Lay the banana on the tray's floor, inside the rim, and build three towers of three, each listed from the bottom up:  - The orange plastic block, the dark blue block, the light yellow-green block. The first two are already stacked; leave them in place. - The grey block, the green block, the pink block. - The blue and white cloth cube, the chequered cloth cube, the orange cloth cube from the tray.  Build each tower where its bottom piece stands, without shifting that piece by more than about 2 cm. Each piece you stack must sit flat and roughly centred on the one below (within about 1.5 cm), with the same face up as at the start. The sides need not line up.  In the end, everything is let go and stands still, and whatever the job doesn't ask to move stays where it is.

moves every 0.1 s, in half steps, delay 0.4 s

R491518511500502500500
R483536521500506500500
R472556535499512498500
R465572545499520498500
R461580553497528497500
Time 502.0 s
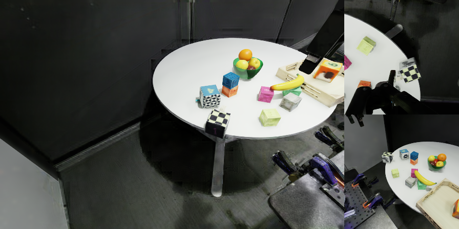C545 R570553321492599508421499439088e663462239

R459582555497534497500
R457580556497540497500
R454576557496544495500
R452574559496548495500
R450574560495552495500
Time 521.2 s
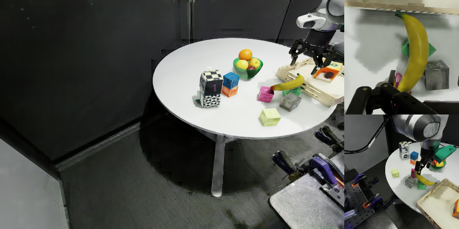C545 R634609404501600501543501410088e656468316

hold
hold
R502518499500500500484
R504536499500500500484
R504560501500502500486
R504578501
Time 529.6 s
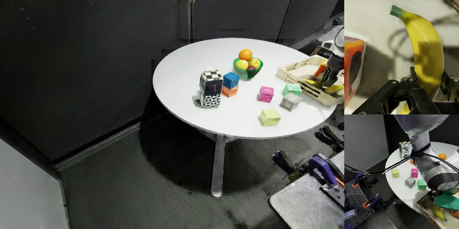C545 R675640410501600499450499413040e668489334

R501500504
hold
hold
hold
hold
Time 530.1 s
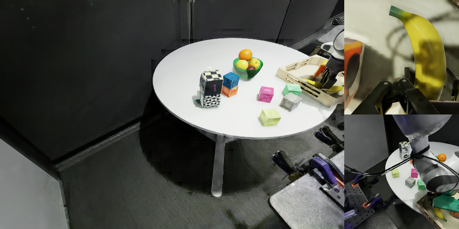C545 R675643410501600500449501414051e667490335

hold
R499474498
R499450498
R497426497
R492406492
R478406481495516504524
R465414472495532504524
R453430467495546505522
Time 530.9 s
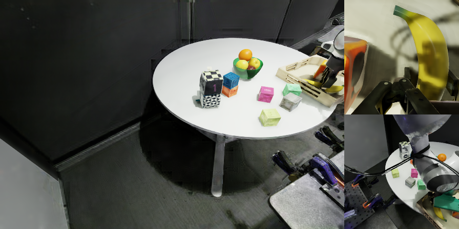C545 R676640412502600502449503414051e667488334

R444442464495552505512
R438452464495554504500
R439458461495554504500
R439464461495556504500
R439468461495556504500
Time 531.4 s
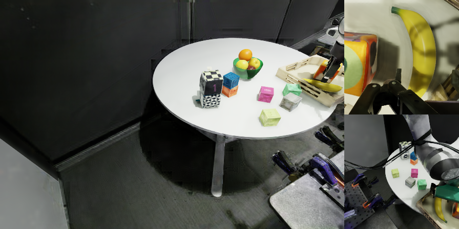C545 R672627413502600502435503424075e663481329

R440472463494558502500
R438474465494558502500
R438476465495558504500
R438478465495558504500
R440482463497558503500
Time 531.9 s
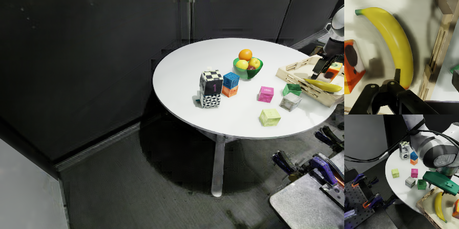C545 R661623411502600502413502451075e655477327

R440484465497556503500
R438486465497556503500
R439488467497554503500
R456488471497540503500
R461492473497536503500
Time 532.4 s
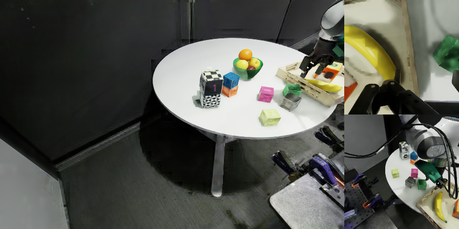C545 R649621410502600500401502485075e648475326

R468496474499534502500
R470498475499532502500
R475498476499526502500
R479502477499520502500
R484506480499514502500
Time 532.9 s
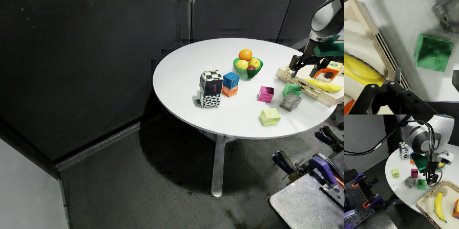C545 R640621408502600500401502511075e642474325

R488510480499512504500
R489514482499510504500
R489516484497510503500
R492514486497508503500
R492512488499506502500
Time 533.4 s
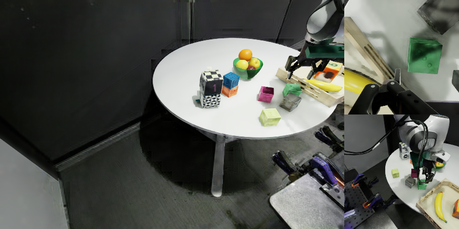C545 R637622407502600500403502523075e640474325

R493510490
R495508489
R495506489
R495506489
R495504491
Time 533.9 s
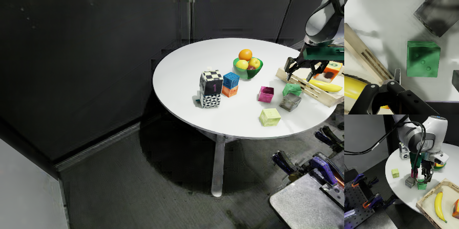C545 R636623406502600500404502527075e639474325

R498504492
R499502496
hold
hold
hold
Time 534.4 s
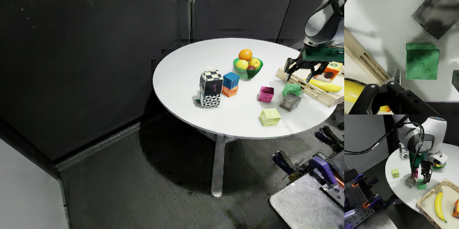C545 R635624405501600499404501528075e639474325

hold
hold
hold
R501518502
R502536501
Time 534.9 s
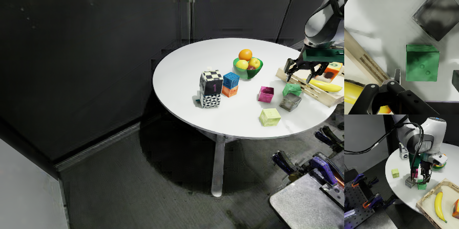C545 R635624405501600499404501528075e639475325

R502556501
R502568501
R501568504
R500562508
R499548513
R497536513
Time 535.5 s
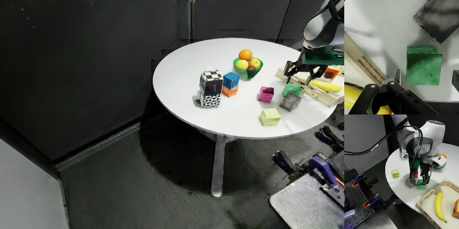C545 R636629404501600499404501527075e639477328

R497522513
R497512511
R497506511499500502460
R496504509499500502460
R498504509499500502460
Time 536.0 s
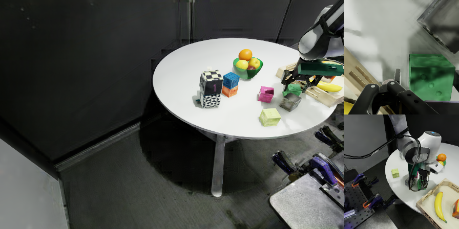C545 R636638404501600499404501527075e638482332

R498504507498500501460
R497504505498500501460
R497504505498500501460
R497504505498500501460
R497504505498500501460
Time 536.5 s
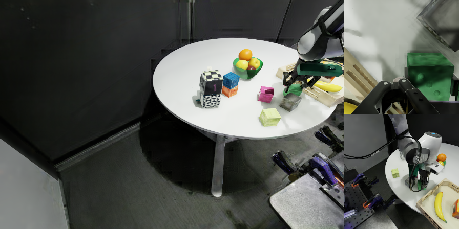C545 R636638405501600500404501527048e638483333

R497504505
R497504505
R497504505
R497504505
R497484505
R497464505
R497426505
R498390499
R500358492498488501490
R501338487498478501490
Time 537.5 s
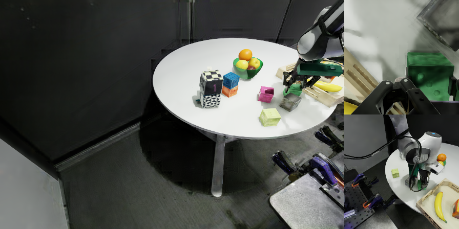C545 R636638405501600500404501527048e639481332

R502336477498466499490
R503340468496458499490
R496370449495450497490
R490398434497446497490
R482456420497444497490
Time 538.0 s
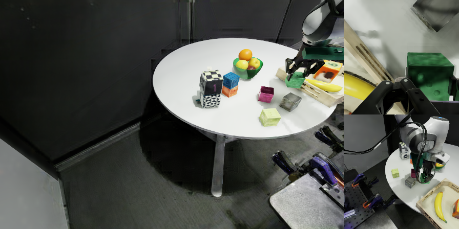C545 R635618409500600501402500519048e639473323

R477500411497444497490
R477536411499444496490
R481550424501446496490
R491540444503460495490
R494536458503466497490
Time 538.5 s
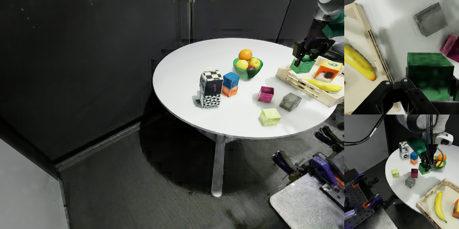C545 R630603402499600499401499487048e640464311

R496532470503470497490
R497532476501472498490
R496530480501474498490
R500522485501482498490
R502520491503484497490
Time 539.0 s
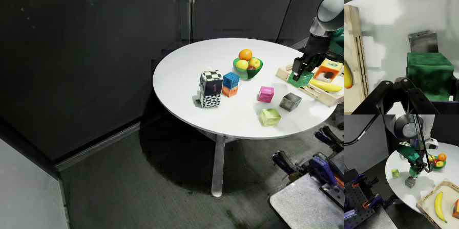C545 R626611391500600499407499462048e639464310

R504518493503486497490
R504518493502488499490
R502518493502488499490
R503518495502488499490
R503516495502488499490
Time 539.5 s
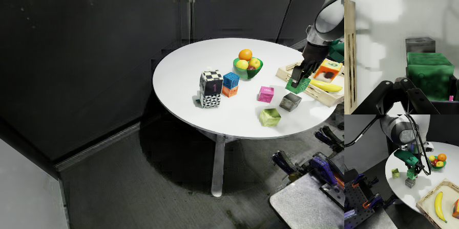C545 R625616389500600499412500452048e639465312

R503510495501492498490
R503506497501494498490
R504502499
R504498501
R504498501
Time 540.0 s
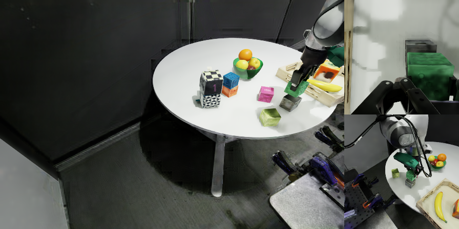C545 R625619388500600498415499447048e639466314

R504498501
hold
hold
hold
hold
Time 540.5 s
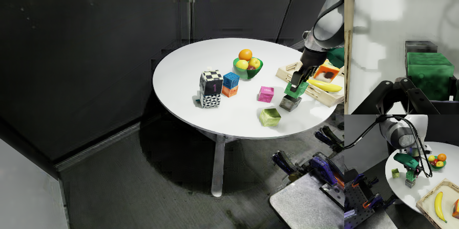C545 R625620388501600498416500446048e639466315

hold
hold
hold
hold
hold
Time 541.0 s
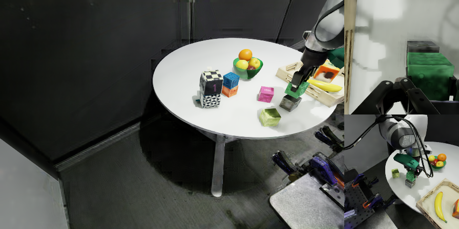C545 R626620388501600499416500445048e640466315

R500508500
R500518500
R500526500
R500532500
R501532502
R501530502
R501524504
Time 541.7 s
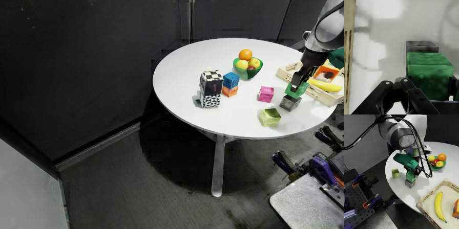C545 R625620387501600499416501446048e640467315

R502520506
R502518508
R502516508
R504514507500500500518
R505512509500500500518
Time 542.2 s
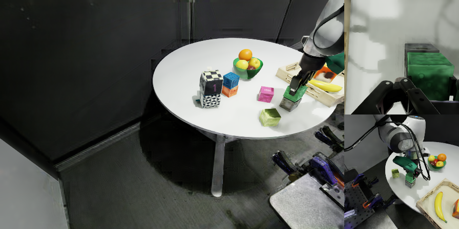C545 R625624386501600499416500446048e640468318

R505512509500500500518
R504512507500500500512
R504512507
R504510507
R502508508
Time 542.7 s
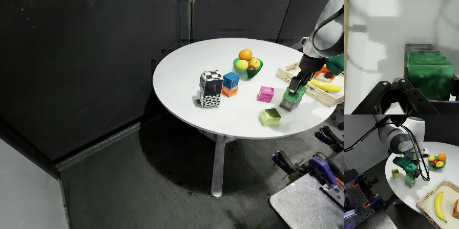C545 R625625386501600499416500446063e640469318

R502504506
R499502504
hold
hold
hold
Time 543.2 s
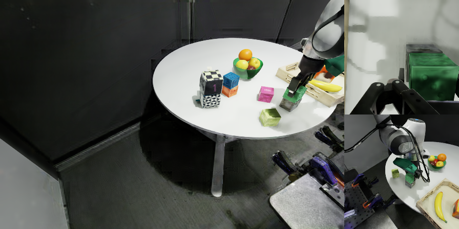C545 R626626387501600499416500446065e640469319

R499474498
R499450498
R496414495500500500510
R492384488499500498510
R475378470498506499508
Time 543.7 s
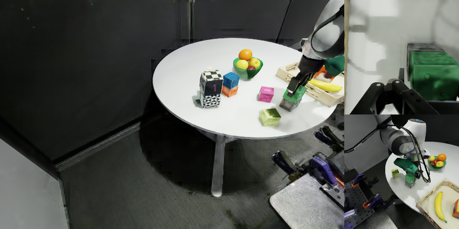C545 R626626388501600499416500446065e640469319

R457388452498510501500
R439424432496522501500
R427456419496530501500
R426488415496540501500
R427508417496546501500
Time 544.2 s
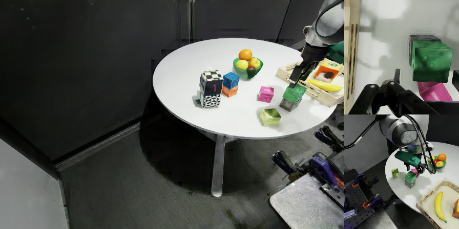C545 R624612390501600501416502446075e639464311

R430520422496552501500
R432526430498554501500
R434532435500552500500
R438536441500546500500
R455530457500534500500
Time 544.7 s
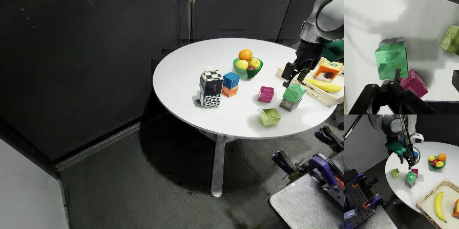C545 R610610379501600499407501464075e636460303

R465532464500526500500
R473530472502520499500
R478530473502518499500
R480530474501516498500
R488522479499512498500
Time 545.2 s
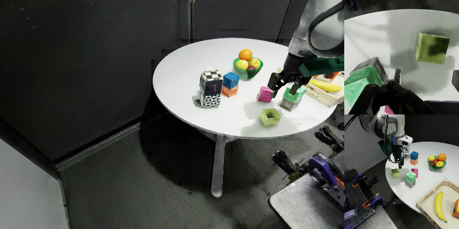C545 R599615370500600499401500488075e631461304

R493520483499508498500
R497518488499506498500
R499520490
R497522490
R495522491
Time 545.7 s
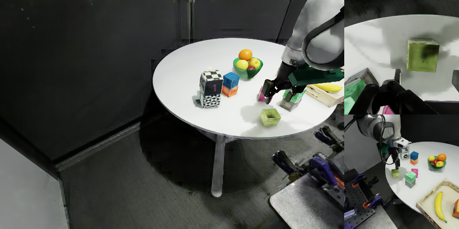C545 R595620367500600499400500495075e629463307

R496520493
R498514494
R499508496
hold
hold
